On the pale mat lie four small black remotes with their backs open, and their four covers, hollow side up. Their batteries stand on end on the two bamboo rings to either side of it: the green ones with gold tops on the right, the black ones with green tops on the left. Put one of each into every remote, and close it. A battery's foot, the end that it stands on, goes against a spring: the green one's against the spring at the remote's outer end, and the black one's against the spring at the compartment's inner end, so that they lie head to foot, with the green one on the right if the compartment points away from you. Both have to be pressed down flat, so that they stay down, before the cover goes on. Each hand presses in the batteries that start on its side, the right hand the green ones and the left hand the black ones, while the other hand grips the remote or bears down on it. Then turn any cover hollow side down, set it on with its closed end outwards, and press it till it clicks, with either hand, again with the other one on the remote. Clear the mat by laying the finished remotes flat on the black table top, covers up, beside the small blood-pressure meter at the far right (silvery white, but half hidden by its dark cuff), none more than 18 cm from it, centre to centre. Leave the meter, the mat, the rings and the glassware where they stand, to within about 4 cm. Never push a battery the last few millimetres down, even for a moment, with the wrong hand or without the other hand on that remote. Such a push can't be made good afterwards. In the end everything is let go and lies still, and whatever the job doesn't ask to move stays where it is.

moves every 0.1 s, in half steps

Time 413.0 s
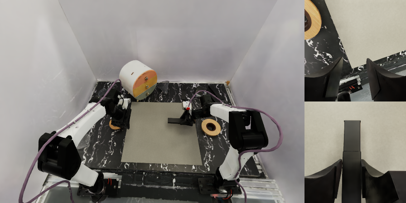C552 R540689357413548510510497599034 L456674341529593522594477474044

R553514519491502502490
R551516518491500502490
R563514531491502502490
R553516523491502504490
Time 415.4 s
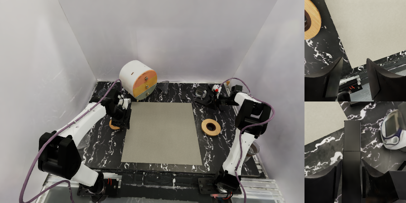C552 R591693394424546546551498586034 L456674341529593521594477474044

R515540509494508501490
R512544502494506501490
R508550500492504500490
R509548498491504502490
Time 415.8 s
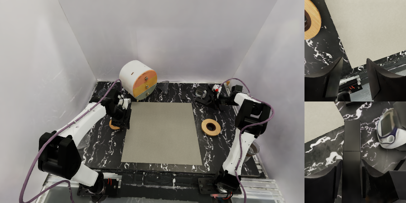C552 R592694396425546548552497585034 L456674341529593521594477474044

R507552493491504502490
R507550493491504502490
R507546493492504500490
R506544491491504502490
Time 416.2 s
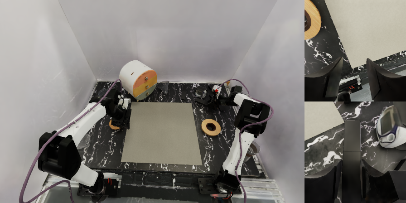C552 R592696396425546548552496585034 L456674341529593521594477474044

R504544489489504502490
R504544489489504502490
R503544486487504502490
R503544486487504504490
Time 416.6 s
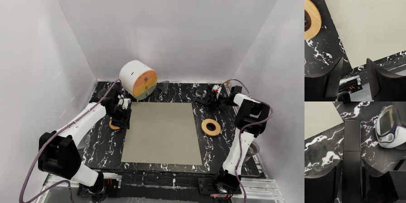C552 R592696397425546548553497585034 L456674341529593521594477474044

R503540486489504502490
R502530488492504500490
R504514493
hold
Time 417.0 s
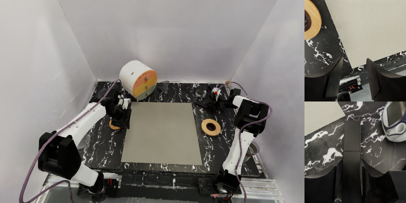C552 R592701395425546547554502584034 L456674341529593522594477474044

hold
R502484500500500498517
R502468500500500498517
R502468500500500498516
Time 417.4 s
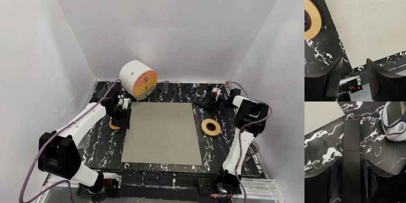C552 R592701395425547547554502584048 L456674341529593522594477474044

R500466500
R502466502
R501464504
R501464504
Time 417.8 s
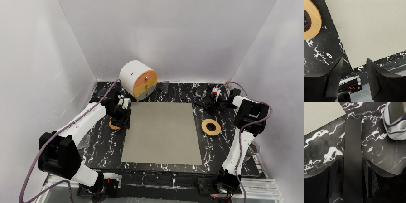C552 R592702394425548547554503584050 L456674341529593522594477474044

R501464504
R503464507
R502466509507498497500
R505464507507498497500
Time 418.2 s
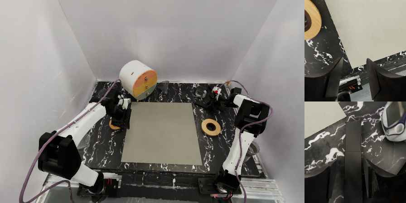C552 R592699394425548547554503584050 L456674341529593522594477474044

R506472501
R509466494
R515458487
R520434482
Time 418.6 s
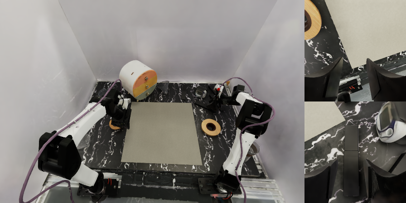C552 R595692394426548548555502584050 L456674341529593522594477474044

R525414476
R522408474
R518414471
R506442471495496505500
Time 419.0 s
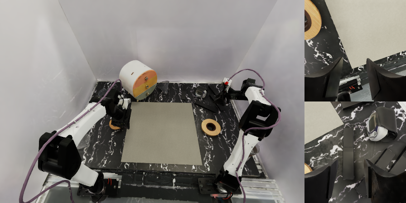C552 R600678393428548550556498583050 L456674341529593522594477474044

R497466475495496507500
R490492480495496507500
R488504487495496507500
R489504494499496506500
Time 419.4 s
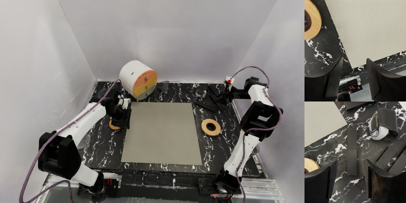C552 R601673390427549548555501583050 L456674341529593522594477474044

R492504498501496504500
R492506500
R494504501
R494504501
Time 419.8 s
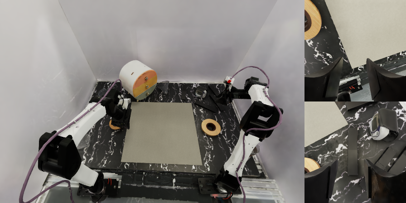C552 R601673390427549548555500584050 L456674341529593522594477474044

R494504501
R496506501
R496506501
R498508500
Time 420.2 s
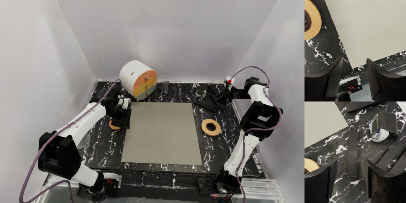C552 R600672390426547548554500584050 L456674341529593522594477474044

R498508500
R498510500
R500510500
R500510500
R500510500
R500510500
R500510500
R500508500
R500508500
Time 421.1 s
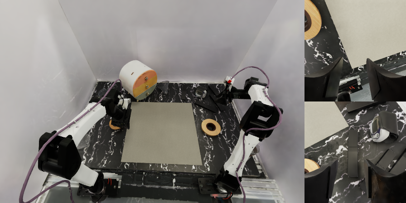C552 R600673390426547548554500584050 L456674341529593522594477474044

R500506500
hold
hold
hold
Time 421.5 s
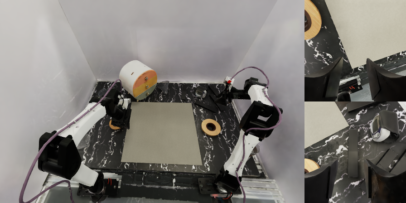C552 R600673390426547547554501584050 L456675341529593522594477474044

done
